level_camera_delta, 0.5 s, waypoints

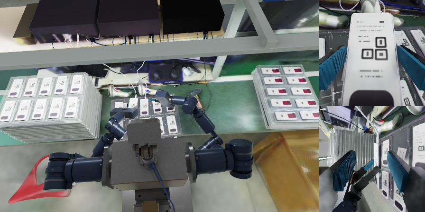R -94 1129 696, -89 34 31, 37 93 5, 41. L -219 1187 661, 27 63 73, 96 -23 -15, 62. Camera 1278, -2 87 49, 100 2 0

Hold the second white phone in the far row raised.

R503499498500499500499 L474563553495461528484
